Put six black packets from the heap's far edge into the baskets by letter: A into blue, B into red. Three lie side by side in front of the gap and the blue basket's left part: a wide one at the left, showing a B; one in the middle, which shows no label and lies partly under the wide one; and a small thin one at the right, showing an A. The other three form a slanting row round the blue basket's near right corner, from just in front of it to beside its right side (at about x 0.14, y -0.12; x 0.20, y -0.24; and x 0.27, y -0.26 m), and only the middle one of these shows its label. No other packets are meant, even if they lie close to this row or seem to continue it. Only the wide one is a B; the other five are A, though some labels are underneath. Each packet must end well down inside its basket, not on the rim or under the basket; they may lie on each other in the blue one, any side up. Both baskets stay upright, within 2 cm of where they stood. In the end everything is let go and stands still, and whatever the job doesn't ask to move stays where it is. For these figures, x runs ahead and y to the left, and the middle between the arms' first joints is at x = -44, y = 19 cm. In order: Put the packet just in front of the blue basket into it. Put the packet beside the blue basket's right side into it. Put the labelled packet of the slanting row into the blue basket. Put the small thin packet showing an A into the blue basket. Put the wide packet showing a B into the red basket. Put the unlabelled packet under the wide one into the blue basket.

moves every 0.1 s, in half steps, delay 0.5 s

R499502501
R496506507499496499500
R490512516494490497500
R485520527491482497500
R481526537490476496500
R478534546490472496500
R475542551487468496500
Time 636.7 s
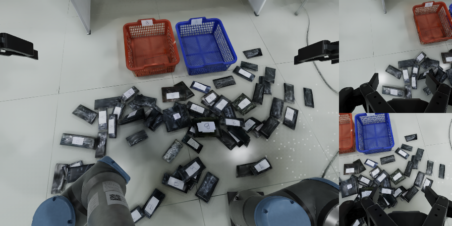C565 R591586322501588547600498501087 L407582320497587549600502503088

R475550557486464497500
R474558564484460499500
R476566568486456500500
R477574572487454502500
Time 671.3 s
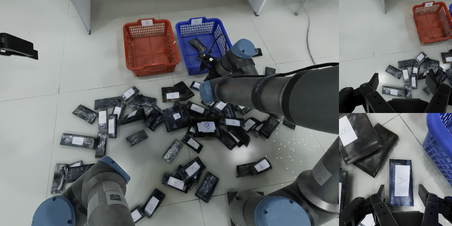C565 R543687369471595513540500592067 L407582320497587549600502503088

R500500500500500500460
R500500500500500500460
R500500500500500500460
R500500500500500500460
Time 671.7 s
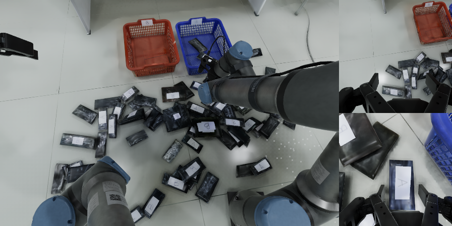C565 R543689369471595512540500592059 L407582320497587549600502503088

hold
hold
hold
hold
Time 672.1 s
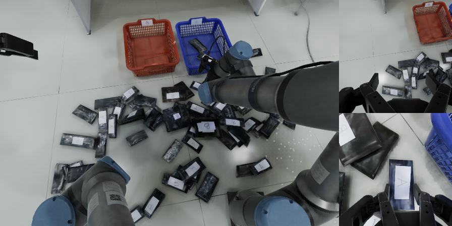C565 R543689369471595512540500592047 L407582320497587549600502503088

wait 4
R490498504
R480496506
R487472502
R504452496
R522412491
R530394490
R534376488
R534378488
R531376500
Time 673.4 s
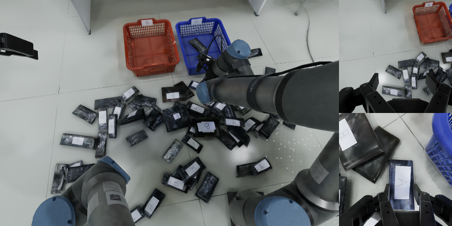C565 R541687369471595512540500592047 L407582320497587549600502503088

R528376511
R519384538
R511392558
R498408585
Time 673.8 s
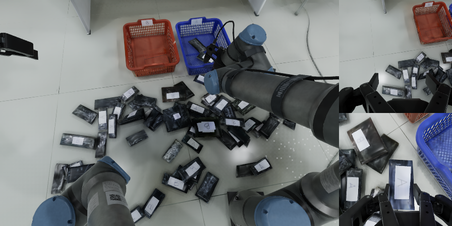C565 R546669367472595512540501592047 L407582320497587549600502503088

R494420595
R492454565
R498480528
hold
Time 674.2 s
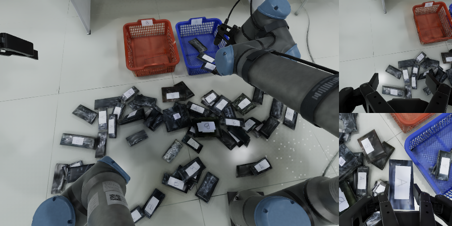C565 R550648370471595512540500592047 L407582320497587549600502503088

hold
hold
R499504510
R492516540
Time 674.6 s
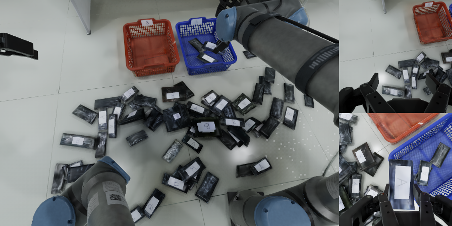C565 R550635384471595512540500592047 L407582320497587549600502503088

R486534584
R479558622
R477584647
R477608659
R480628662
R485640650
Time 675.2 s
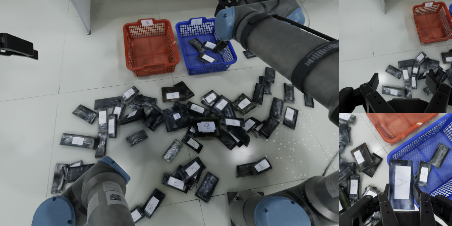C565 R549637388471595512540500592047 L407582320497587549600502503088

R489644632
R495634606
R497612578
R499574547
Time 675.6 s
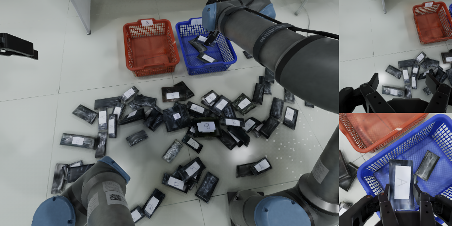C565 R545652414471595512540500592047 L407582320497587549600502503088

R500536520
R500510506
hold
hold
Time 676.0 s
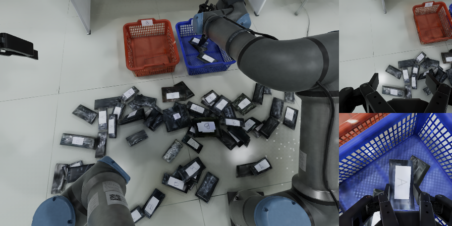C565 R543677436471595512540500592047 L407582320497587549600502503088

hold
hold
R500506500500500500517
R500510500500500500517
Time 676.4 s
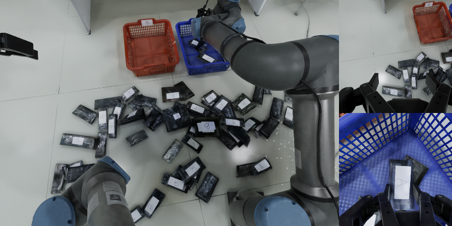C565 R543683440471595512540500592047 L407582320497587549600502503088

R500510500500500500517
R501506499499500499515
R501478499
R501454499
R490416482504490493500
R480394464508482486500
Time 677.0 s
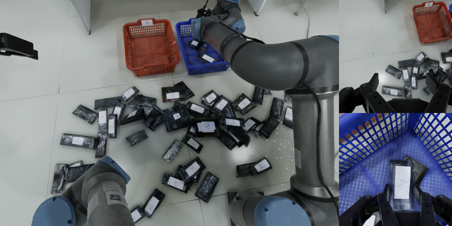C565 R543684441471595513540500592056 L407582320497587549600502503088

R465396433508474480523
R459412419508476480522
R453424407510476481522
R451424407512478481510
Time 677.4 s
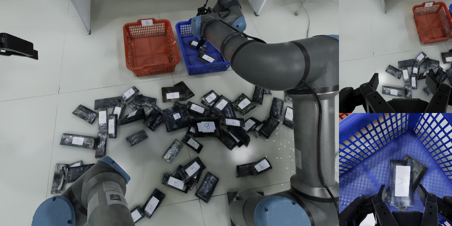C565 R543680440472595512540501592064 L407582320497587549600502503088

R452424406512478481500
R452424406512478481500
R453424407512478481500
R451426407514478483500
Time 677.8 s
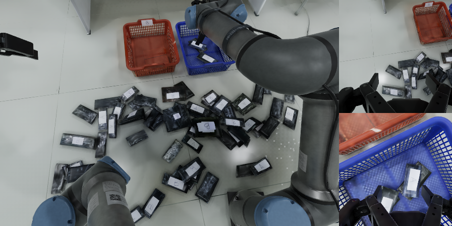C565 R537664428481597513526492596082 L407582320497587549600502503088

R451426407514478483500
R452426406515478484500
R469450440510486490500
R487476473504494496500
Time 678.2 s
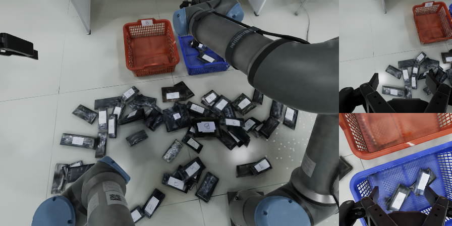C565 R529651412491598518511483598087 L407582320497587549600502503088

hold
hold
hold
hold
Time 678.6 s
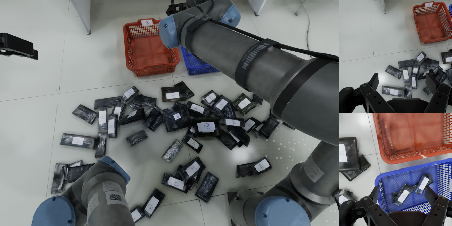C565 R520639395498597525496475597087 L407582320497587549600502503088

R486522486
R451578450
R412648395497500500500
R396692349
